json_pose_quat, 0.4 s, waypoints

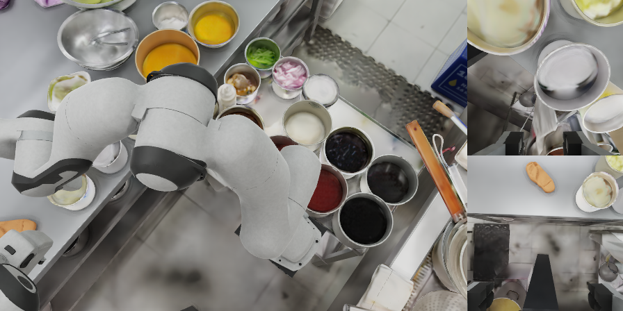R -326 -233 357, 0 1 -100, -4 100 1, 78. L -485 48 198, 32 38 -87, -70 71 6, 30. Camera 31 27 1306, -18 23 -96, 78 62 0
{"right": {"position": [-0.326, -0.233, 0.357], "rotation": [0.002, -0.021, 1.000, 0.007], "gripper": 0.078}, "left": {"position": [-0.485, 0.048, 0.198], "rotation": [0.226, -0.362, 0.896, 0.123], "gripper": 0.030}}

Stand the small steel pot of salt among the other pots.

{"left": {"position": [-0.475, 0.049, 0.198], "rotation": [0.240, -0.369, 0.893, 0.100], "gripper": 0.031}}
